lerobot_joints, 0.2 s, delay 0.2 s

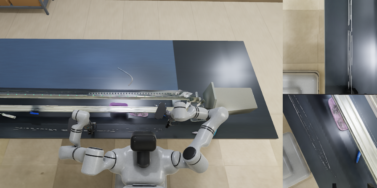R joints 63 69 -106 -123 -90 -111 201, 264 -177 162, 16 -1 -99, 89 -44 15, 66. L joints -12 -92 79 107 134 118 -287, 236 358 14, 0 0 -100, 100 -1 0, 6. Camera -95 26 1254, 45 -2 -89, 0 -100 2
{"right_j1.pos": 62.9, "right_j2.pos": 69.1, "right_j3.pos": -106.1, "right_j4.pos": -122.8, "right_j5.pos": -89.8, "right_j6.pos": -111.1, "right_j7.pos": 201.0, "right_grip.pos": 100, "left_j1.pos": -12.4, "left_j2.pos": -92.4, "left_j3.pos": 79.1, "left_j4.pos": 106.7, "left_j5.pos": 134.5, "left_j6.pos": 117.9, "left_j7.pos": -286.9, "left_grip.pos": 9}

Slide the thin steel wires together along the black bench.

{"right_j1.pos": 87.3, "right_j2.pos": 85.0, "right_j3.pos": -119.1, "right_j4.pos": -107.3, "right_j5.pos": -95.3, "right_j6.pos": -107.3, "right_j7.pos": 197.2, "right_grip.pos": 100, "left_j1.pos": -19.0, "left_j2.pos": -95.7, "left_j3.pos": 88.8, "left_j4.pos": 111.4, "left_j5.pos": 134.0, "left_j6.pos": 119.2, "left_j7.pos": -302.0, "left_grip.pos": 5}
